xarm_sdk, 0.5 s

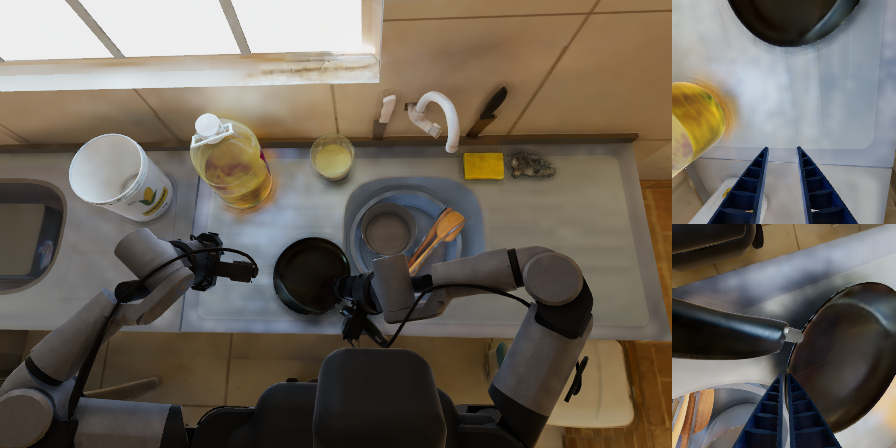R 285 26 38, 9 35 -93, 26 90 36, 4. L 335 323 152, 25 -4 -97, -96 15 -25, 28. Camera 150 -15 1054, 29 7 -95, 2 -100 -7
right.set_servo_cartesian([284.5, 26.4, 38.0, 158.7, -0.4, 164.2])
right.set_gripper_position(36)
left.set_servo_cartesian([335.0, 323.5, 152.0, -165.6, -0.2, -98.8])
left.set_gripper_position(235)

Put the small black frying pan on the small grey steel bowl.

right.set_servo_cartesian([283.4, 25.7, 65.3, 146.8, -0.2, 164.3])
right.set_gripper_position(0)
left.set_servo_cartesian([335.1, 323.5, 152.2, -165.5, -0.2, -98.7])
left.set_gripper_position(238)
